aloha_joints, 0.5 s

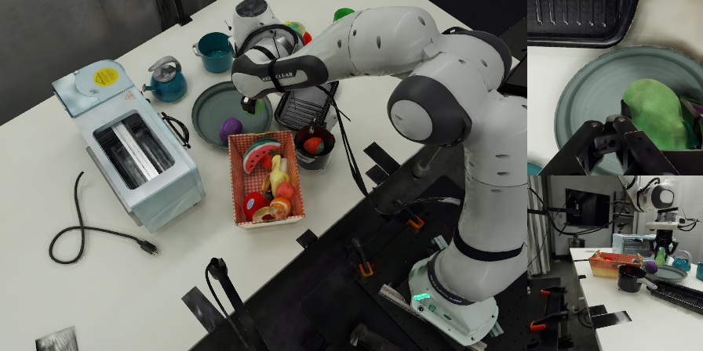R joints -5 31 9 -98 -6 130 -24, 673 35 113, 1 0 -100, -51 86 -1, 48. Camera 113 469 1059, 35 -29 -89, -65 -76 -1
[-0.089, 0.541, 0.161, -1.716, -0.104, 2.275, -0.414, 0.55]

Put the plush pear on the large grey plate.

[-0.091, 0.560, 0.161, -1.699, -0.105, 2.280, -0.423, 0.09]
